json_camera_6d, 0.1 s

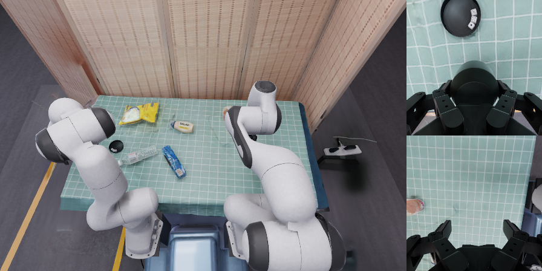R 206 -2 1029, 1 49 87, 0 87 -49, 85. L -645 35 1273, 0 48 87, -18 86 -48, 70. Camera 1195, 0 -51 -86
{"right": {"position": [0.206, -0.002, 1.029], "rotation": [1.000, -0.005, -0.004, 0.003, 0.872, -0.490], "gripper": 0.085}, "left": {"position": [-0.645, 0.035, 1.273], "rotation": [0.984, 0.156, -0.082, -0.176, 0.861, -0.478], "gripper": 0.070}}

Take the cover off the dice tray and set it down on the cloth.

{"right": {"position": [0.206, -0.002, 1.029], "rotation": [1.000, -0.005, -0.004, 0.003, 0.872, -0.490], "gripper": 0.085}, "left": {"position": [-0.660, 0.051, 1.314], "rotation": [0.983, 0.153, -0.104, -0.185, 0.844, -0.504], "gripper": 0.030}}
